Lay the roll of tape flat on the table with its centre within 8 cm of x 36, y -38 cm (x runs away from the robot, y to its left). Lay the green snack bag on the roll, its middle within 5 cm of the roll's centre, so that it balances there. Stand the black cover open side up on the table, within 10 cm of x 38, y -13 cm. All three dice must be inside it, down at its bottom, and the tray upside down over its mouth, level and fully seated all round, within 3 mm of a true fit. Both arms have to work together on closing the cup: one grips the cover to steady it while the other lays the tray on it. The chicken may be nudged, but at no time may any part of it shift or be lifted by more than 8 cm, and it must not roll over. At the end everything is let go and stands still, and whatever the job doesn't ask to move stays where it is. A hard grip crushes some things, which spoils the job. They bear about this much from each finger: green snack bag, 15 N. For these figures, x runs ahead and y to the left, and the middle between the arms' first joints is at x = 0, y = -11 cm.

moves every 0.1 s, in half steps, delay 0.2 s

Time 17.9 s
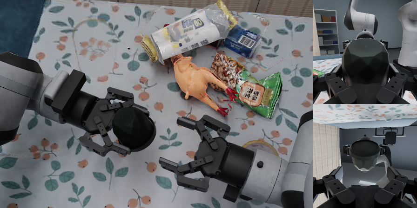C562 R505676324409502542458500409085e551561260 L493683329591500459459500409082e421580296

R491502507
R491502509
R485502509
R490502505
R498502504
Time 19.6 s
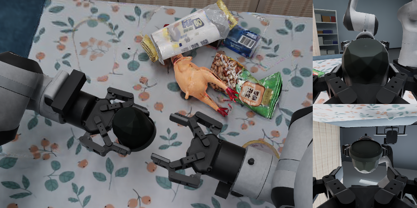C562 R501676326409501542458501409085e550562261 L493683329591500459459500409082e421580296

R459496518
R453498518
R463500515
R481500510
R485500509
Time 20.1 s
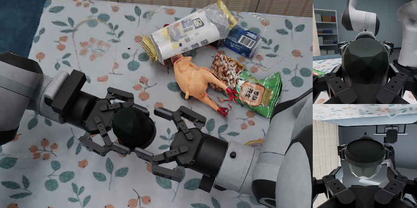C562 R493675329409500542458501409085e547562263 L493683329591500459459500409082e421580296

R483500508
R481500508
R488500505
R491500507
R488500505
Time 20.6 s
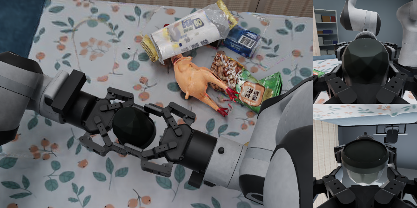C562 R488675331409500542458501409085e545563264 L493683329591500459459500409082e421580296

R484500505
R488500505
R494500505
R498502502498500502460
R498502500498500502460
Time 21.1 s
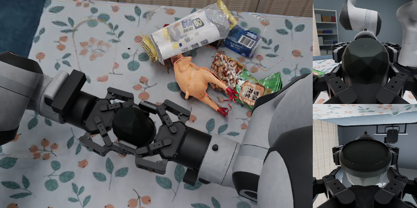C562 R486675333409500542458501409085e544563264 L493683329591500459459500409082e421580296

R498500500500500500460
R498498500502500500460
R500498500500500500460
R500498500500500500460
R500498500500500500460
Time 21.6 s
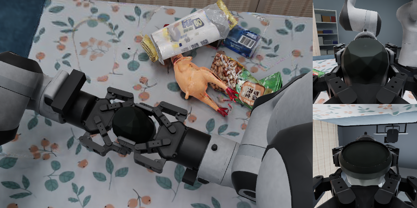C562 R485675333409500542458500409069e544563265 L493683329591500459459500409082e421580296

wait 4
R500500500492500503490 L500500498492500505490
R500500502485500507490 L500500498485500507490
R500498504475498512490 L498500496475500512490
R501498506467498515490 L498498496467500515490
R503500506465498515490 L498496496465500517490
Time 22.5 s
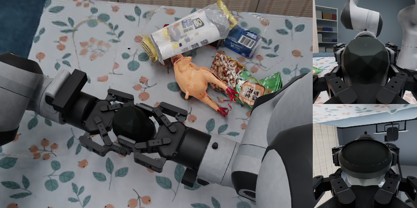C562 R486675333409500542458490410069e544563264 L493683328591500459459490409082e421580296

R502502504465500515490 L498496498465500517490
R502502504465500517490 L498496498465500517490
R503504506465500517490 L496496498465500515490
R503504508465498517490 L496496496465500515490
R501504506465498517490 L498496498465500517490
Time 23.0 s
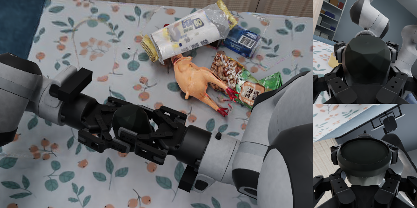C562 R486675334410500543462455419069e544563264 L493683327591500458463454419082e421580295

R500502504465498517490 L500496498465500517490
R502504504465500515490 L498494498467500517490
R502504504465498515490 L498494498465500517490
R500506504465498515490 L498494498465500517490
R500508504465498517490 L498494498467500515490
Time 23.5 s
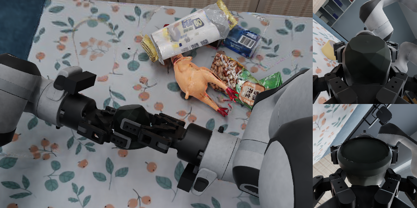C562 R487676336409500543472426440069e545564266 L492682326591500458472425440082e422579295

R502508502465500517490 L498494498465498517490
R502506502465500517490 L498494500465498517490
R502504502465498517490 L500492502465500517490
R500506502465498515490 L502494502465500517490
R500508502465498515490 L500494502465500515490
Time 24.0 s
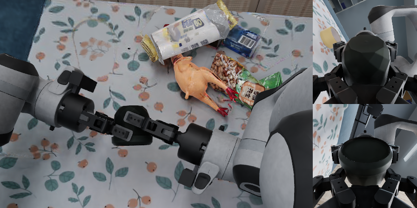C562 R487677336409500543485406468069e545565268 L492681326591500458486406469082e422578294

R500508502465500517490 L498492502467498515490
R500506500465500517490 L498492502467498517490
R500506500465500517490 L500492502465500517490
R500504500465498517490 L502494502465500517490
R500506500465498517490 L500496502465500517490
